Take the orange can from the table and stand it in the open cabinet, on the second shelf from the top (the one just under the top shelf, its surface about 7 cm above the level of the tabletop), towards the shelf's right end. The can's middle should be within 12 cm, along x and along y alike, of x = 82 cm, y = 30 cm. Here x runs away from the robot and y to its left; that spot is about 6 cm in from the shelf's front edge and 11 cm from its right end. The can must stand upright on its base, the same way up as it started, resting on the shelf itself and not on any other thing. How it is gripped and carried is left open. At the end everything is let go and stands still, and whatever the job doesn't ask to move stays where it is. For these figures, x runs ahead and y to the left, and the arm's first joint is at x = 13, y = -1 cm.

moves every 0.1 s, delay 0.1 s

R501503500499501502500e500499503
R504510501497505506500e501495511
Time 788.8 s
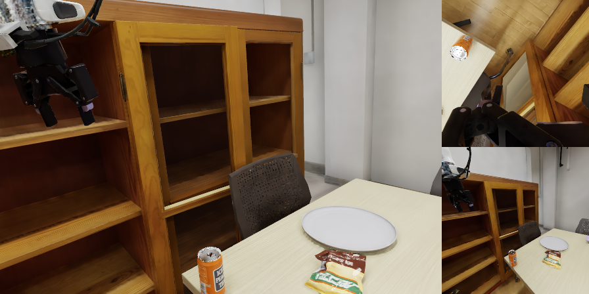C514 R429518378507597523405499531088e410446245

R509522502494512513500e503490523
R516534503491520521500e507485538
R523546505487527529500e512481554
R529554507485534536500e519479568
R534559509483541541500e528480579
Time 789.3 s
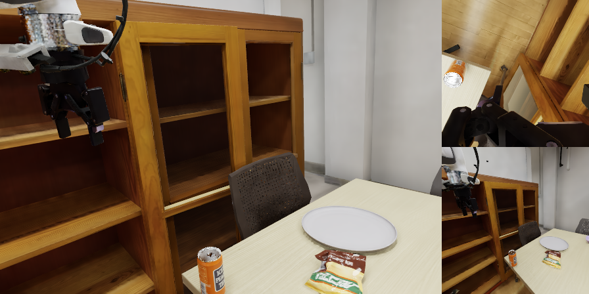C514 R434531378486598514418480553088e413442256

R540560512483546544500e539485587
R548560515483551546500e550491591
R556561516484554547500e560500590
R566562514485557547500e569509586
R575564510486558545500e575519579
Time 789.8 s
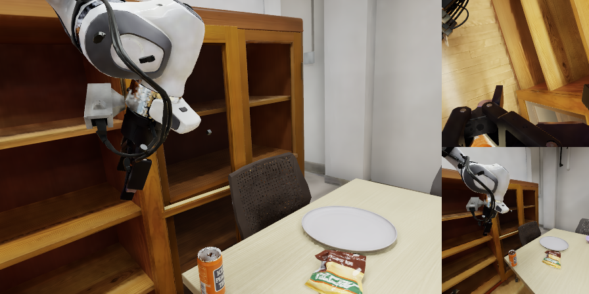C514 R449552380448583520476463590088e425439279

R582565505488557542500e578527569
R585565498489555538500e577534557
R583562492491551534500e574538545
R577557486493546530500e567539533
R568550484495540525500e557536524
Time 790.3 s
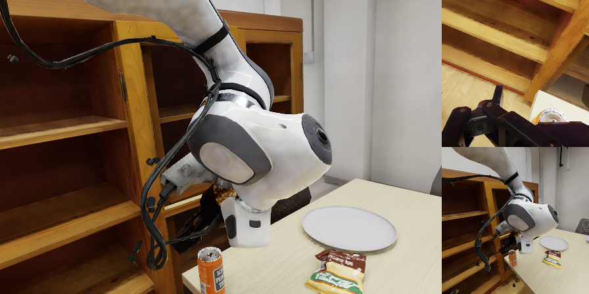C514 R478577376440559554555482581088e449447301

R555539486496531519500e545531516
R538525492498521514500e530522510
R523510499499512509500e517513506
R512500505500506506500
R507494507500503504500
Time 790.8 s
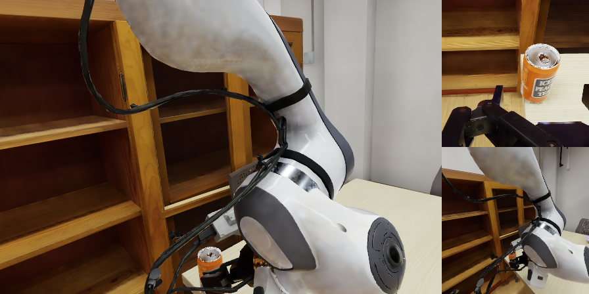C514 R493592370450552570581498559088e464456306

R505492507501502503500
R504493506
R503494505
R503495504
R503497502
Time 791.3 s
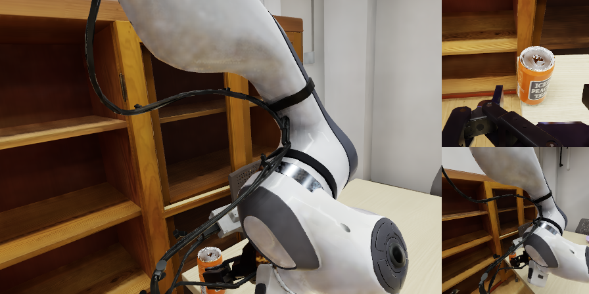C514 R494591371450550571582500558088e464457306

R502499500
hold
hold
hold
hold
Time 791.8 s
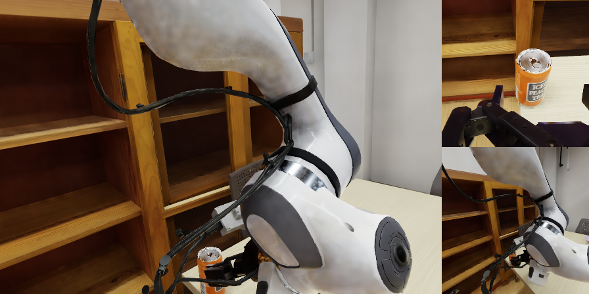C514 R495590371450550571582500557088e465457307

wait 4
R493509511
R487519521
R480529530
R476538535
R478540533499499497500
R481538530499499497500
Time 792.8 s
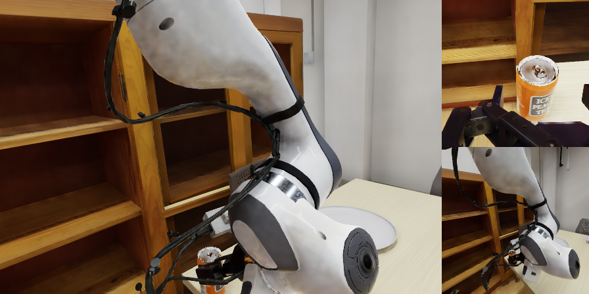C514 R488597381450548572582502556088e466461313

R487531523499499496500
R492525518499499496500
R497518512499500496500
R499513507499500496500
R500510504499500496500
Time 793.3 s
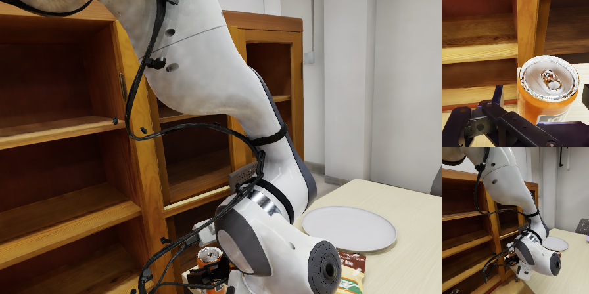C514 R483605388449548571582502557088e467466319

R500508502499500496500
R500506501499500497500
R500506501499499497500
R500505500499499497460
R500505500499499497460
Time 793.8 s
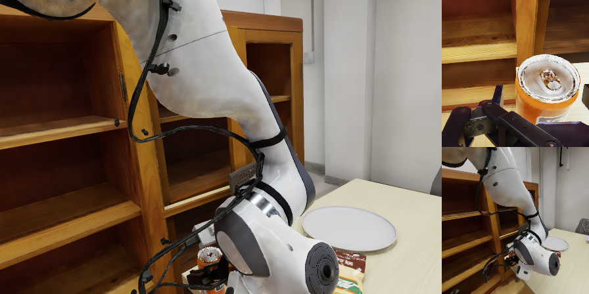C514 R483606389449548572582502557087e467467319

R500505500499499497460
R500504500499499497460
R500503499500500498460
R501502498500500498460
R501502497500500499460
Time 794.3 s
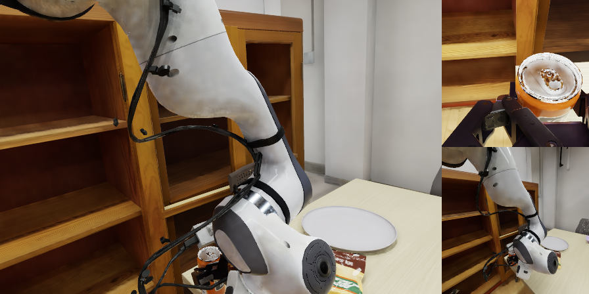C514 R483606390450549571582501557059e467467320

R501502497500500499460
R501502497
R501502497
R501502497
R501502497
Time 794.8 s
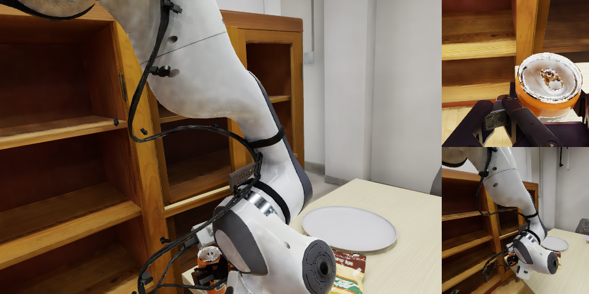C514 R483606390450549571582500557059e467467319

R501502497
R500502497
R500502497
R500502497
R500502497
R500502497
R500502497
R500502497
R500487497
R500472497
R494448501
R485425506
R464419519
R444422530
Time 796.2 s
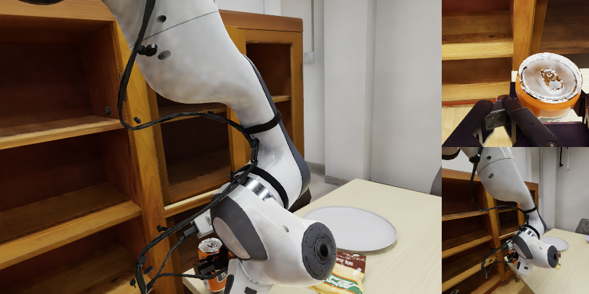C514 R484596392452550572582498557059e462461316

R425443538499500503490
R416462543499501503490
R414477544499501504490
R417484544499501504490
R421486545499502504490
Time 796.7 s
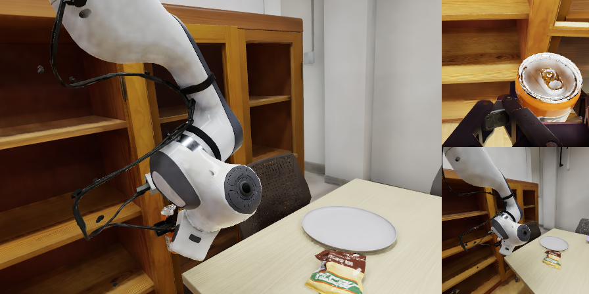C514 R460585406451551570581497558059e448452314

R424485547500502503490
R425485549501502503490
R427484552501501503490
R429486556502501502490
R431489560502501502490
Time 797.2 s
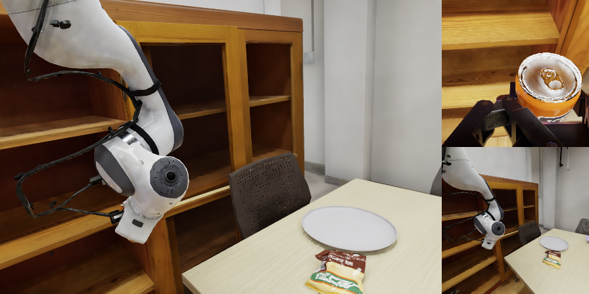C514 R431584421451552570582499558059e439452319

R433493565502501503490
R434496568502501503490
R437498572502501502490
R439500575502501502490
R444500575502501502490
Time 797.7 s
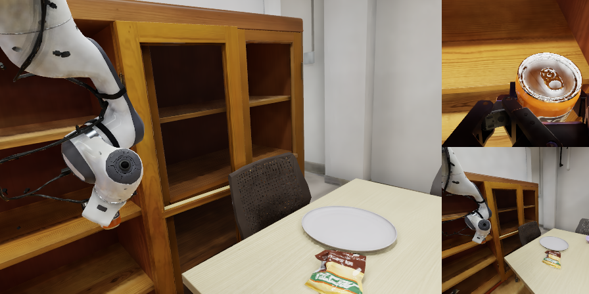C514 R405584440451553569581500558059e432457329

R448500573502502503490
R457500566502502503490
R464499560502503503490
R474501547501503504490
R482503537501503504490
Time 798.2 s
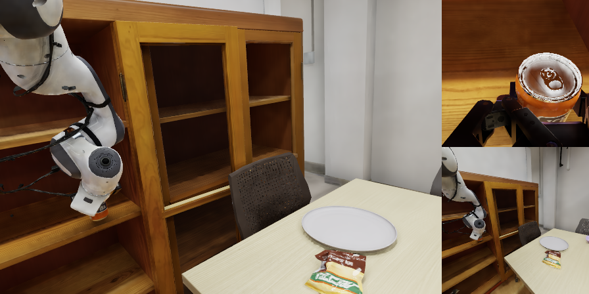C514 R388586459451553569581498559059e426468341

R489503526501503504490
R493502520501502504490
R494499516501502504490
R495499513501502503490
R494500510501501503490
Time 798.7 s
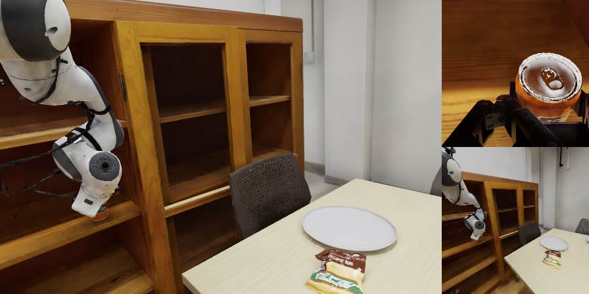C514 R386589465451552570581499558059e425473345

R494502509501501503490
R494504508
R494506507
R494507507
R494509506
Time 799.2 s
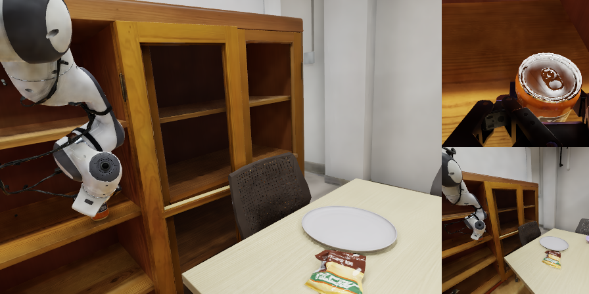C514 R386589466451552570582499557059e425474345

R494509506
R494509506
R494509505
R494509505
R494509505
R494509505
R494509505
R494509504
R494507504501500502529
R494505504501500502529
R494503504501500501529
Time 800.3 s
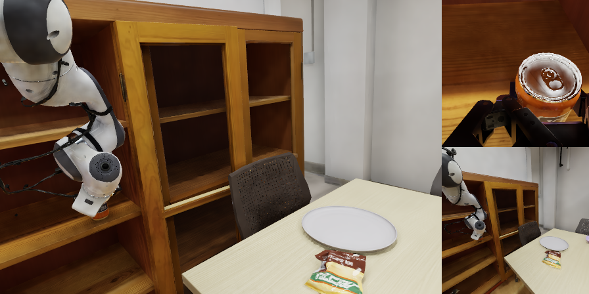C514 R386590466451551571582500557062e425474346

R494499505501500501522
R499491501502500501513
R503486495
R512481482
R520475469
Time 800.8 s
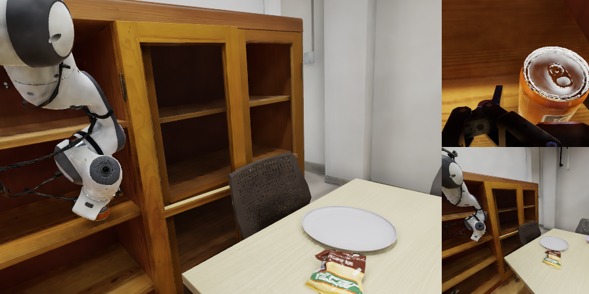C514 R387592465452552570582500557088e425474345

R526469459502500502500
R527463454503500503500
R522464457503499504500
R516467462503499504500
R507473473503498504500
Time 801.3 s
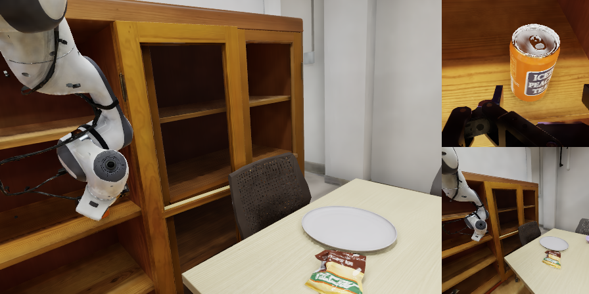C514 R398587452454554570583499556088e429465338

R499479483503498504500
R494483490503498504500
R493485495503498503500
R493486497503498503500
R494486499504498503500
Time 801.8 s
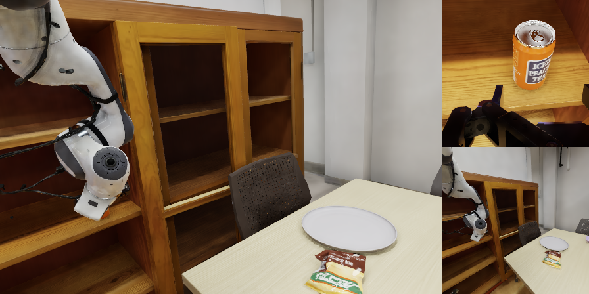C514 R399585448453554570583499556088e429461334

R495487499503498503500
R498491499502499502500
R499495499
R498499499
R498501500
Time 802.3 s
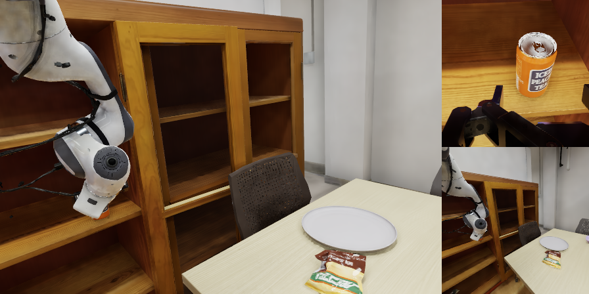C514 R398581448451550571582499557088e429459332

R499502501
R500502501
R501502501
R501501502
R500501501
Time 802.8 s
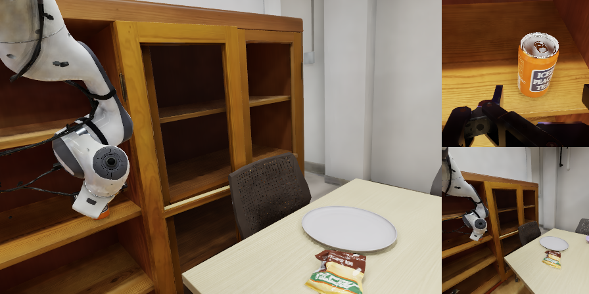C514 R398581447451550571582500557088e429459332

hold
hold
hold
hold
hold
